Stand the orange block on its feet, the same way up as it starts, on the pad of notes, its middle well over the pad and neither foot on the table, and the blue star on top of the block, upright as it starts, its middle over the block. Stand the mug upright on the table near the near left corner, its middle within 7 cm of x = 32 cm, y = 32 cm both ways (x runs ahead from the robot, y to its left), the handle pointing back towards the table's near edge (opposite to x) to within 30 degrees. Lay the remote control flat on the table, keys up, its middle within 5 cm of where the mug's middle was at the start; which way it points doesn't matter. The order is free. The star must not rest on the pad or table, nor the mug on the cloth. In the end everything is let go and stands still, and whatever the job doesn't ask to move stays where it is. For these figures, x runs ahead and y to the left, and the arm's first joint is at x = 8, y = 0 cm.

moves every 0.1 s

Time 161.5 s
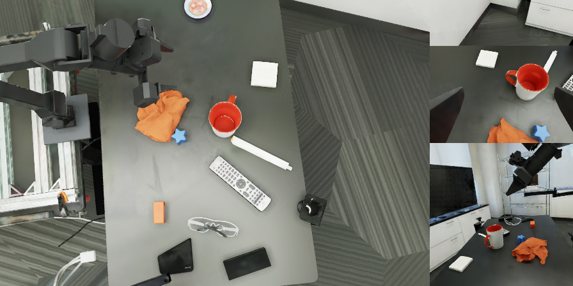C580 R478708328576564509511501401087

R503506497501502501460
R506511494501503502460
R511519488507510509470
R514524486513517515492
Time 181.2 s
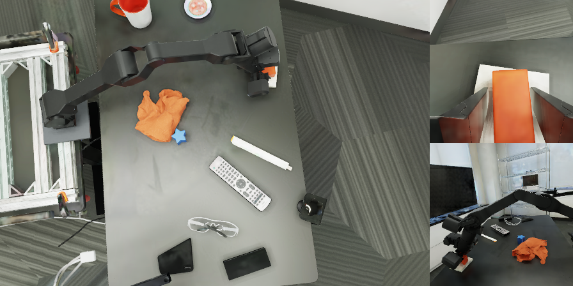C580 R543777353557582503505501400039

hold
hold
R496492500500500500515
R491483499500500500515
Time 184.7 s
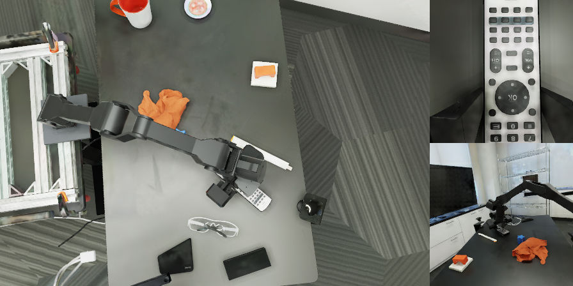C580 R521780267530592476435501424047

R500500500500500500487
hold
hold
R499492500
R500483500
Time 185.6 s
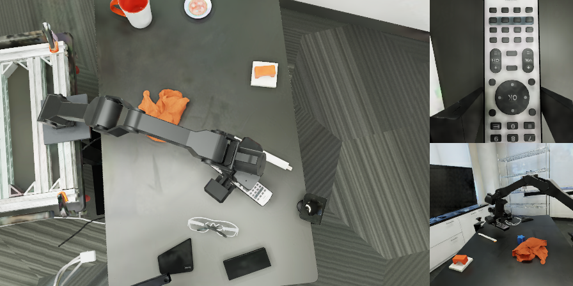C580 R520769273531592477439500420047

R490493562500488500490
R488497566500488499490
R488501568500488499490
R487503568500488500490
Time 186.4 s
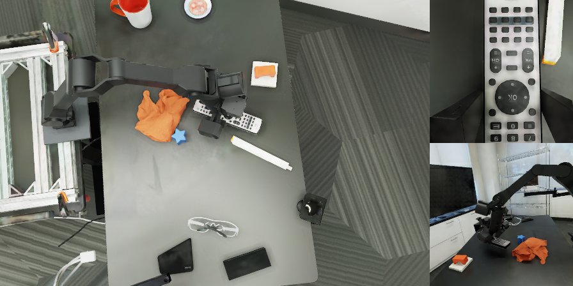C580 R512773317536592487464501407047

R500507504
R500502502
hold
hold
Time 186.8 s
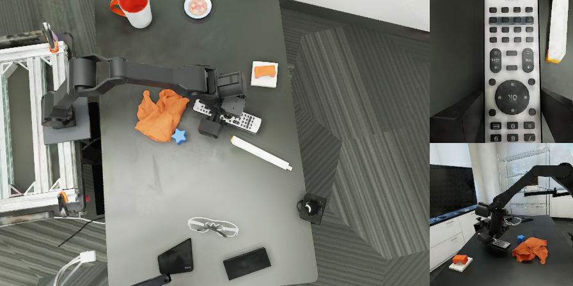C580 R512774318536592487464501407047

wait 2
R500505499
R500510498
R499516499499500501505
R500516500
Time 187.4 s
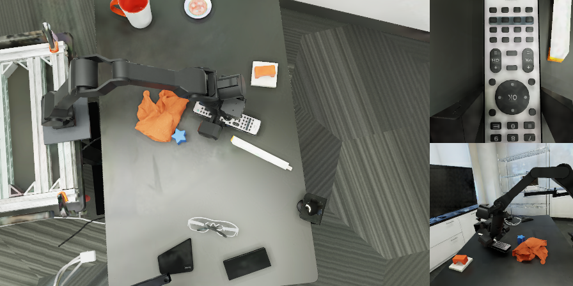C580 R512778317536592486463501407047

R500511500500500500514
R500505500500500500513
R500501501500500500509
hold
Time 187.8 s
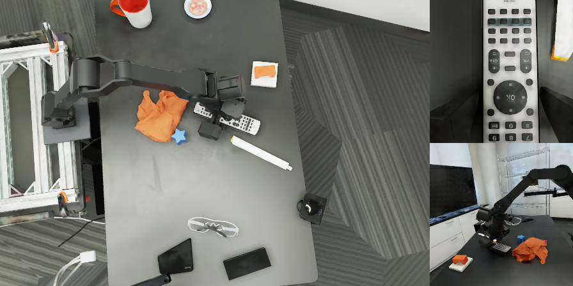C580 R512780317536592486463501407058

hold
hold
R498493501500500500515
R496484502500500500515
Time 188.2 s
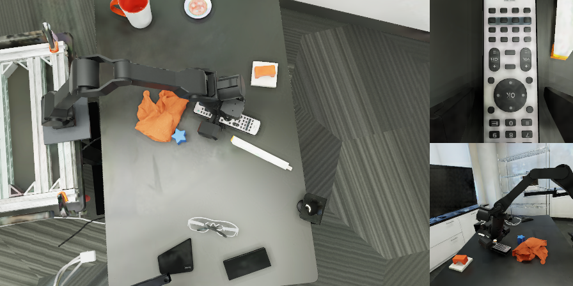C580 R511778317536592486463500407072

R486476499500501498507
R477474495499503496500
R457475488498506492500
R444475482497508489500
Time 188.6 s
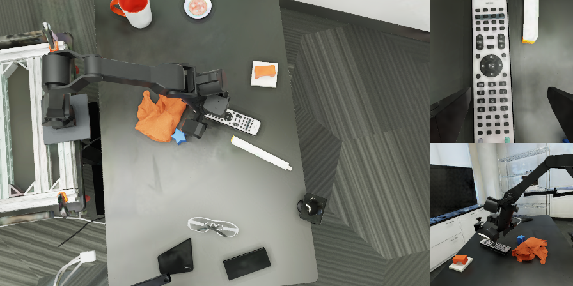C580 R499768315543589483459502409073

R437479479495508488500
R437481478494508489500
R449493478495507492500
R462503480495506494500
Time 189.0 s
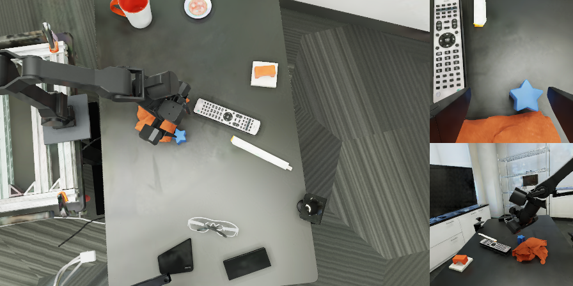C580 R477762306552581471450502414073

R482511486497504496500
R495515491498502498500
R501509496
R500504499
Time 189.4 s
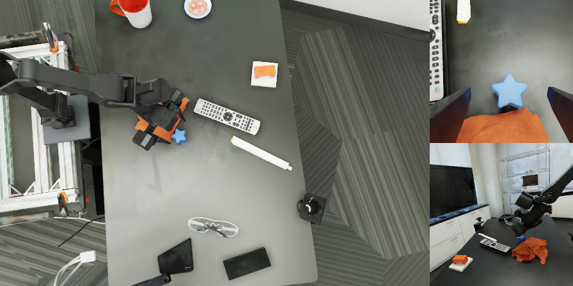C580 R474766303554578468447501415073

hold
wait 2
R502507498
R505513497
R507521495
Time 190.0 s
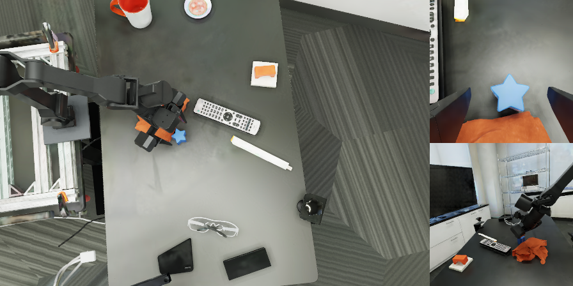C580 R475770302553578468447501415073

R509525493
R508525493500500501490
R508521495500500501490
R505513498500500500460
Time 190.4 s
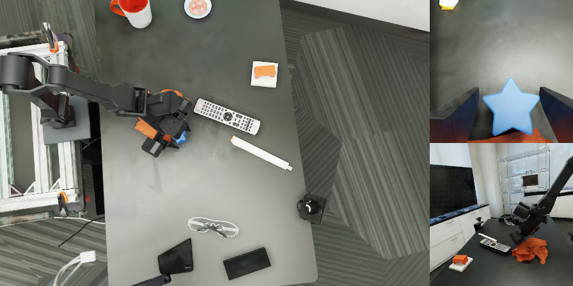C580 R478779300553579468447501415055

R503506499500500499468
R501502500500500500474
R500502500500500501486
R499501500500500501486
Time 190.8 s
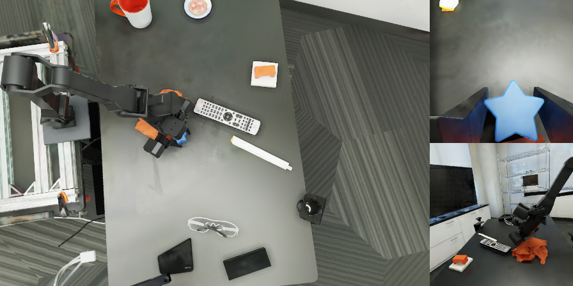C580 R479779300553578468447501415040

R500501500500500500486
hold
R499502500
hold
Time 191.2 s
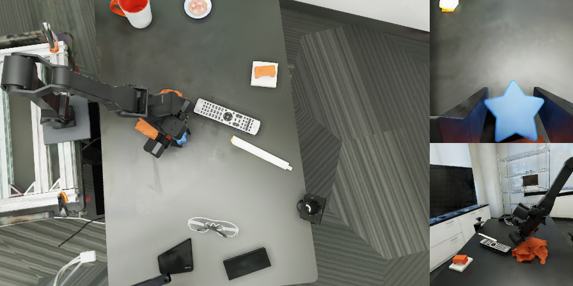C580 R479779300554578467447501415040

hold
R499492500
R499483500
R505473503500498499490
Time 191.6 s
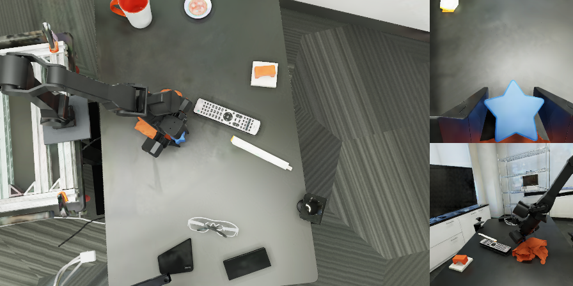C580 R478776300552579468447500415040

R510469506500497499490
R527470521500492499490
R542473533500488499490
R553475542500484498490
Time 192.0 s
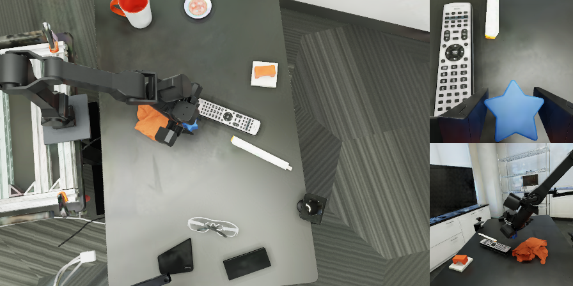C580 R490765309557579475458501409040

R554479544500483499490
R555481546500483499490
R556482547500483499490
R557485547500483499490
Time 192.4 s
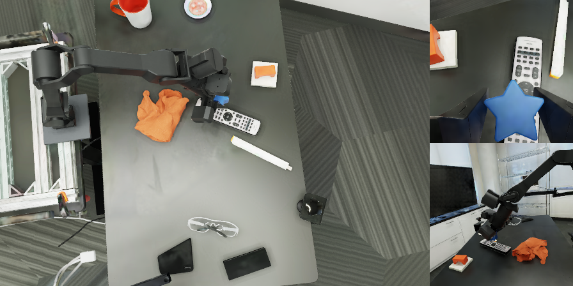C580 R512759327561578489481501402040

R556486546500483499490
R556489547500483499490
R556491547500483499490
R549501541500486499490
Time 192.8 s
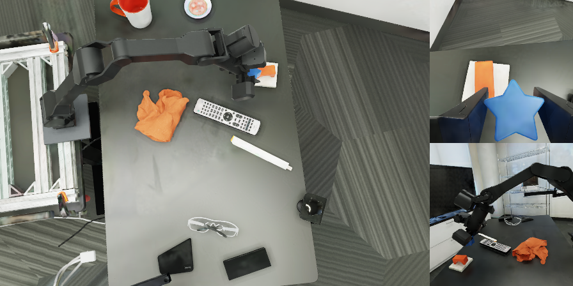C580 R534756346562578504504501400040

R542509533500489499490
R526514520500494499490
R512515510
R504508502
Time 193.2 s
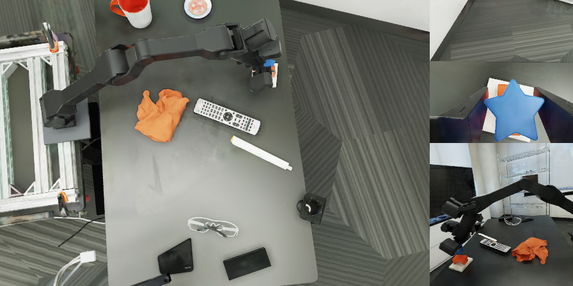C580 R543763353562578508512501401040

R502502500
R501497500
R501497499
R501497500
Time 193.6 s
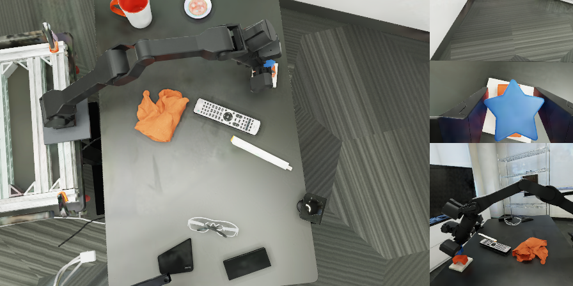C580 R543763353562578508512501401040

hold
hold
hold
R501503500
R501506500
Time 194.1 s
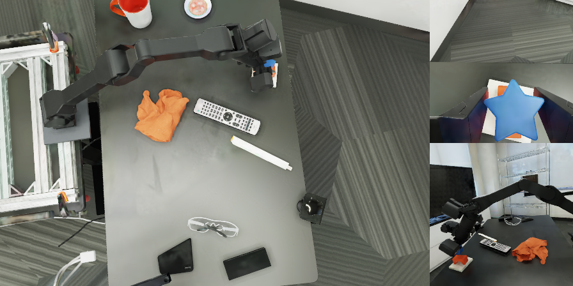C580 R544763353562578509512501401040

R501509500
R500513500
R501512500499500500506
R500512500
